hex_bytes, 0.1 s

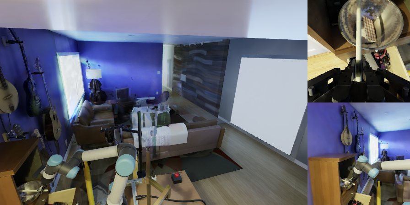R -769 900 802, -50 87 -1, -2 0 100, 11. Camera 1245, 0 31 95, 100 0 0

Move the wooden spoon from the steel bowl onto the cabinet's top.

7EB89577381B8037D0FEA
